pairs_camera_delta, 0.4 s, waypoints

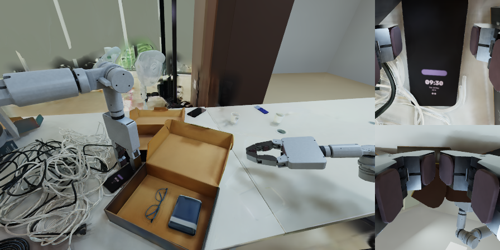R 283 135 770, -93 9 35, -24 56 -79, 20. L -267 207 760, -3 84 54, 80 34 -48, 102. Base. Camera 609, 3 -84 -54

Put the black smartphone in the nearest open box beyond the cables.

R: position x=+0 y=+0 z=+0 | L: position x=-1 y=+3 z=+1 rotation rx=-0.1 ry=-0.2 rz=-0.1 grip=-6
